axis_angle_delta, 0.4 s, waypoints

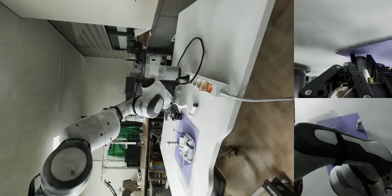R 741 -15 20, 28 71 -64, -92 40 4, 23. Camera 50 -497 308, 88 47 -10, -7 -9 -99

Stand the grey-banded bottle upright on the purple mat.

position: 0.0 -0.1 0.5; rotation: 0.60 -0.72 0.35 0.1; gripper: 0.0
